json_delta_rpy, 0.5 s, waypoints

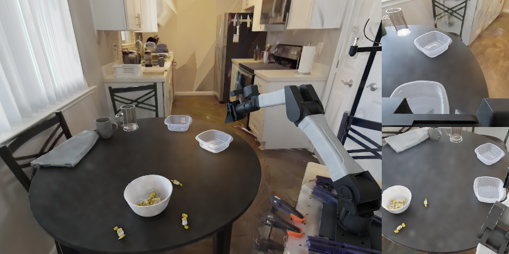R 544 -395 134, 86 -20 -48, -25 -97 -5, 38. Camera 134 573 560, 52 -75 -41, -83 -56 0

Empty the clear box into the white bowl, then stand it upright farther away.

{"arm": {"position": {"x": -0.8, "y": 0.9, "z": 3.4}, "rotation": {"roll": 0.3, "pitch": -0.1, "yaw": -0.4}, "grip": 0.51}}
